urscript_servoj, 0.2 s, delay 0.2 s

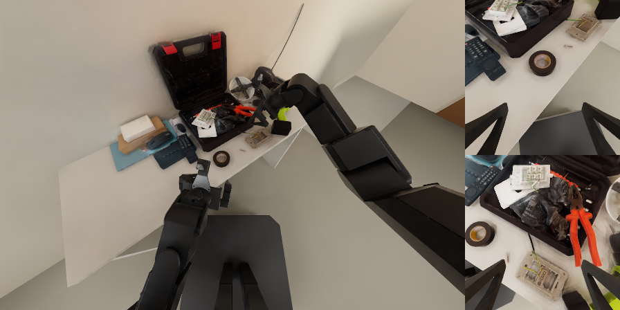R joints -41 22 34 -85 -51 33 74, 611 -66 139, 26 56 -79, 91 -42 0, 99. L joints -28 -1 -24 135 -13 6 -61, 355 93 93, 73 -15 -67, -21 -98 0, 99. Torso joints 80. Base. Camera 216 25 502, 50 0 -87, 0 -100 0
servoj([-0.7086, 0.3790, 0.5908, -1.4769, -0.8923, 0.5751, 1.2920]) # right
rq_move(2) # right
servoj([-0.4803, -0.0214, -0.4146, 2.3585, -0.2198, 0.1076, -1.0634]) # left
rq_move(2) # left
set_torso([0.080])
set_base([0.000, 0.000, 0.0000])

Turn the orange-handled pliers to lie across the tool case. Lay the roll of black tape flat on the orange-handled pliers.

rq_move(0) # right
set_base([0.018, -0.008, 0.0096])
